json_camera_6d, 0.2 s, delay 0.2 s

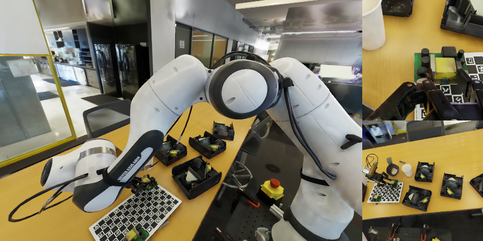R -169 267 632, 49 40 77, 75 27 -61, 35. Camera 603, 4 -91 -42
{"arm": {"position": [-0.169, 0.267, 0.632], "rotation": [0.448, -0.879, 0.165, 0.746, 0.266, -0.610], "gripper": 0.035}}

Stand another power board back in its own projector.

{"arm": {"position": [-0.182, 0.237, 0.564], "rotation": [0.664, -0.661, 0.351, 0.662, 0.300, -0.687], "gripper": 0.000}}
